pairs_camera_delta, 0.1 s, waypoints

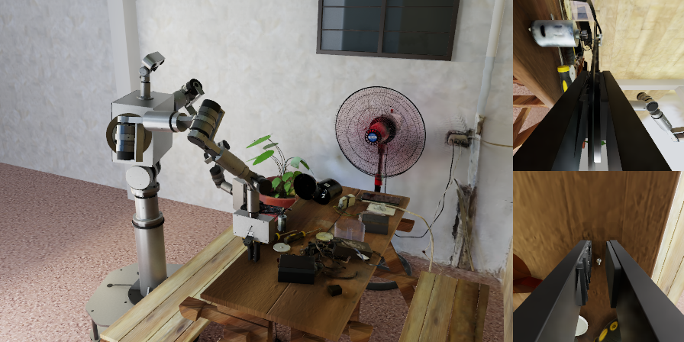R -9 306 1648, 1 94 35, -88 -16 46, 14. L 9 139 1893, 59 28 -76, 0 -94 -34, 6. Camera 875, 0 -94 -34

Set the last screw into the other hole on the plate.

R: position x=-2 y=+3 z=-1 rotation rx=-0.4 ry=-0.4 rz=+0.6 grip=-1 | L: position x=+1 y=+0 z=+0 rotation rx=+0.1 ry=+0.4 rz=+0.1 grip=-6
